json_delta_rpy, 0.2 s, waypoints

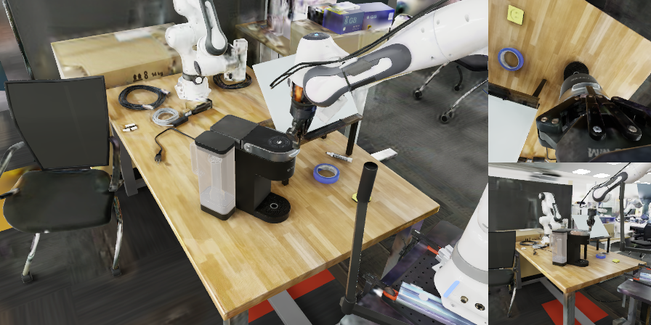R 551 102 323, 6 3 -100, -25 97 1, 0. Camera -93 885 1017, 60 -53 -61, -66 -75 0

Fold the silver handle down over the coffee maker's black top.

{"arm": {"position": {"x": -2.7, "y": -4.6, "z": 24.7}, "rotation": {"roll": -0.2, "pitch": -1.7, "yaw": 1.0}, "grip": 0.45}}
